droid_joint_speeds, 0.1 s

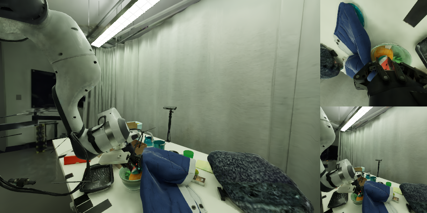R joints 5 6 -2 -147 -64 174 38, 509 76 100, 41 -7 -91, -41 88 -25, 38. Camera 184 -391 456, 72 69 -4, 69 -72 3

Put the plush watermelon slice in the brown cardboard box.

[0.05, -0.32, 0.19, -0.24, 0.97, -0.18, -1.00, 1.00]
